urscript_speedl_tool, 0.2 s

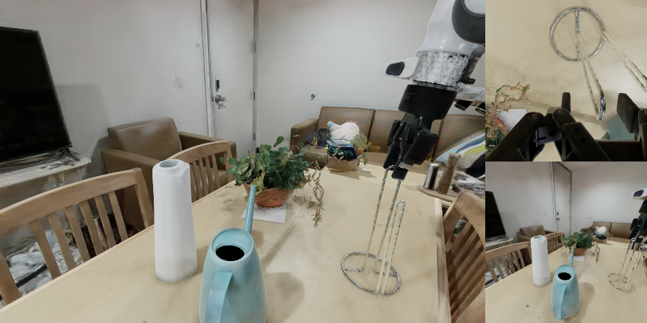R 310 188 446, -16 99 3, -26 -1 -97, 48. Camera 458, 0 35 94, 100 0 0

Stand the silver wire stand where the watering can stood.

speedl(in_tool([-0.002, -0.002, 0.001, 0.01, -0.01, 0.00]), a=5)
rq_move(234)
